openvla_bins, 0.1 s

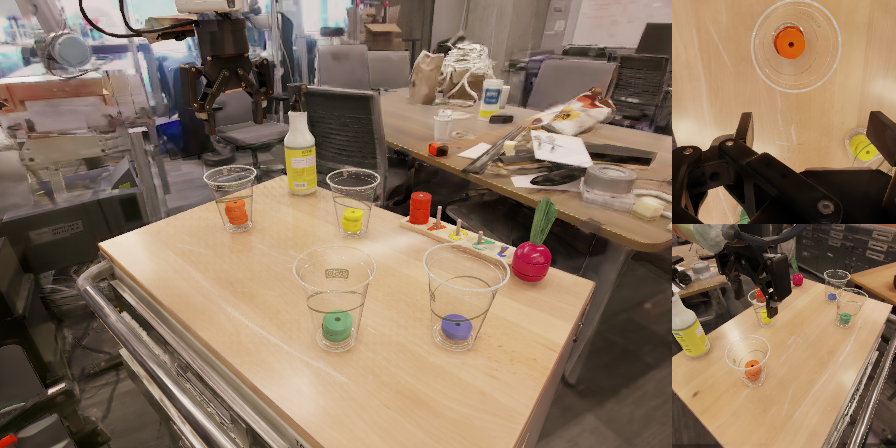R -166 -156 633, 2 88 47, 71 -35 62, 87. Camera 355, -2 -88 -47

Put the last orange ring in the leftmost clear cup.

done
